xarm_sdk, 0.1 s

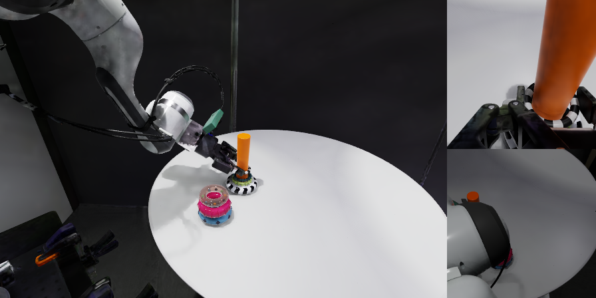R 680 -73 77, 49 -70 -52, -81 -58 2, 60. Camera 185 -493 500, 61 63 -48, 71 -70 -1
arm.set_servo_cartesian([680.2, -73.0, 76.9, 178.0, -58.9, -52.6])
arm.set_gripper_position(577)

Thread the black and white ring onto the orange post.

arm.set_servo_cartesian([685.0, -72.1, 70.1, 180.3, -59.8, -54.0])
arm.set_gripper_position(187)
